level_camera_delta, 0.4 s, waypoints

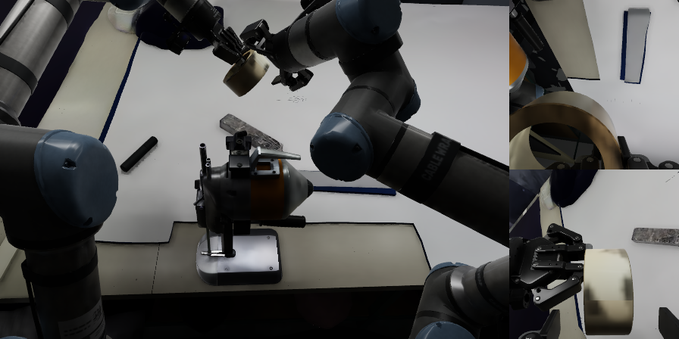R 28 388 614, -42 66 61, 73 65 -20, 88. L 5 440 698, 74 64 -19, 11 17 98, 19. Camera 896, 4 76 65, 100 -5 0

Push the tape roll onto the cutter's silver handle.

R486524521499500500460 L500500500500500500481
